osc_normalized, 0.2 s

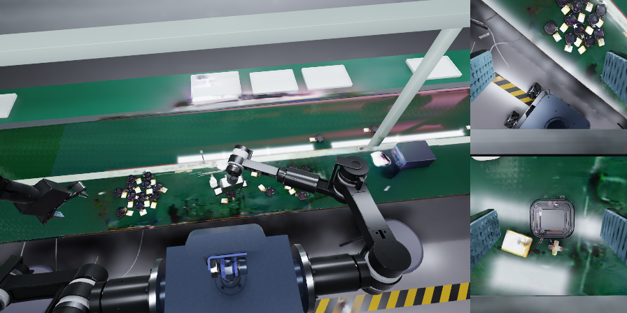R 472 -20 40, 25 6 -97, 21 -98 0, 81. L 300 494 403, 29 2 -96, 61 -78 17, 84. Camera -119 -17 1246, 54 -3 -84, -10 -99 -3

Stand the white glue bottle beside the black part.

[0.000, 0.013, 0.010, 0.003, -0.009, 0.008, -1.00, 0.000, 0.000, 0.000, 0.000, 0.000, 0.000, -1.00]
